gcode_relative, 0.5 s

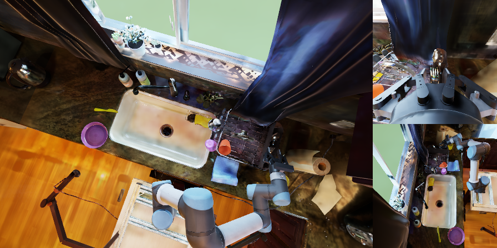R 559 -500 196, 83 7 -55, 9 -100 0, 51. Camera 396 -20 1271, 15 5 -99, 30 -95 0

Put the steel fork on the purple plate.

G91 G1 X5.8 Y0.5 Z-3.6
